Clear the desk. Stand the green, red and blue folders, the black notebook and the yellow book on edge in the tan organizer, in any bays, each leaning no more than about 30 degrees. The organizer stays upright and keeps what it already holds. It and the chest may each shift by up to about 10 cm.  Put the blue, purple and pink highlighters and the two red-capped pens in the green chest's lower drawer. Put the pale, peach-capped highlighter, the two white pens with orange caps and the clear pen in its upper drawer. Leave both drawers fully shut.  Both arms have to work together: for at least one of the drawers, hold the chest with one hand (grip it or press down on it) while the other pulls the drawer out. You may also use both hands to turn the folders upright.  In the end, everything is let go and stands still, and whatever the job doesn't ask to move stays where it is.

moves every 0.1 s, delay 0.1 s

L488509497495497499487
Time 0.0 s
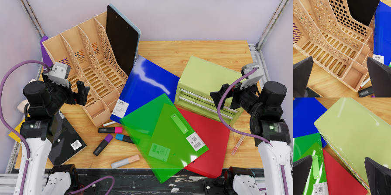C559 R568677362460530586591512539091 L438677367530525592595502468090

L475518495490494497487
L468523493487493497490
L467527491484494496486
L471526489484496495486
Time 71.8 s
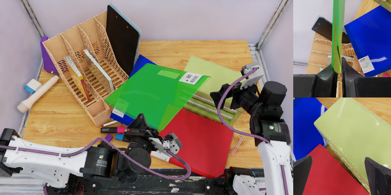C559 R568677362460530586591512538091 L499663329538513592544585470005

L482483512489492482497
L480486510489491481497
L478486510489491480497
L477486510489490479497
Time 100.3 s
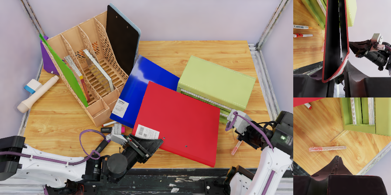C559 R590707333472574561554460574000 L512693319562512577527404493012

L470488500502497520490
L474488500502497516490
L472489501502497517490
L471495501501496520490
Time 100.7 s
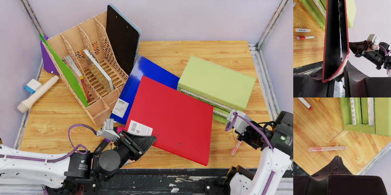C559 R590707333472574561553459574000 L506684318561515578533406492012

L468492501501497521490
L473493501501496517490
L471491505502495518490
L470492508503494521490
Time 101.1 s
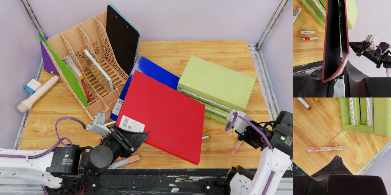C559 R590707333472574561553459574000 L500676318559520578541409493012

L472493508503495522490
L472489514505493525490
L473491519507492530490
L473492525509491535490
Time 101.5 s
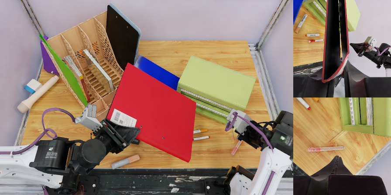C559 R590707333472574562553459574000 L493666319556526579551414493012

L474493529510490538490
L473495529511491540490
L471493529511492541490
L470490529511492541490
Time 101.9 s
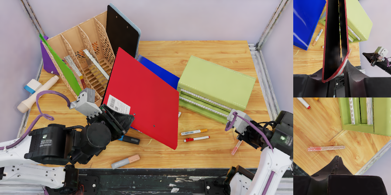C559 R590707333472574561554459574000 L489659325544532584568427493012

L468486529511491540490
L468485529511491540490
L468486529510491541490
L465487529509490541490
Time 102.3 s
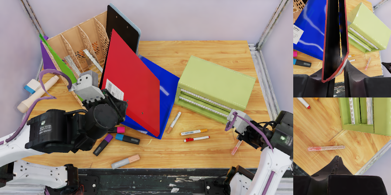C559 R590707333473574561554459574000 L484650333528536589587451492012

L465488527508490538490
L466491524507491534490
L469494520506492531490
L473496517505492527490
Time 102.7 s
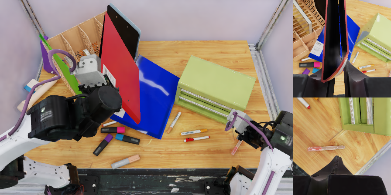C559 R590707333473574561554459574000 L478644340514536592596472496012

L477497515504493524490
L480499513503493522490
L481500512503493520490
L482500511503493519490
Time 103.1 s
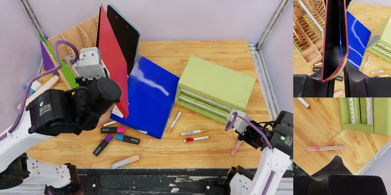C559 R590707333473574561554459574000 L474641344507535593599484498012

L483500510503493518490
L483499510502493517490
L484500510502493516490
L485502508502494515490
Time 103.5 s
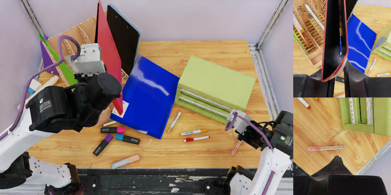C559 R590707333473574561554459574000 L472640345504535594599489500012

L487504506502495514490
L489505504502495513490
L489505504502495512490
L490505504501495512490
